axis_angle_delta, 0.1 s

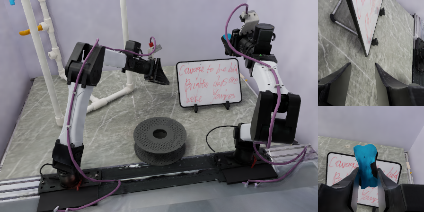R 312 -330 323, 99 14 -1, 14 -99 8, 29. L 388 -84 130, 3 -93 -37, -82 -23 53, 41. Camera -601 100 752, 79 -13 -60, -16 -99 0

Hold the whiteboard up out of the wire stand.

right position: -0.8 0.1 3.2; rotation: -0.16 -0.88 0.45 6.3; gripper: 0.0
left position: 0.2 -2.1 -1.9; rotation: -0.09 0.42 -0.90 14.2; gripper: 4.0
